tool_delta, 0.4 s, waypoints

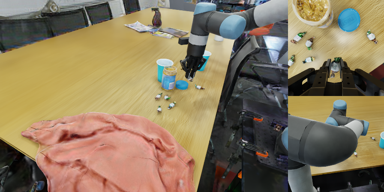R 238 397 714, 0 100 -1, 93 0 36, 17. Camera 536, 2 60 80, 100 -4 0

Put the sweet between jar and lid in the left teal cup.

R692466464500501500483
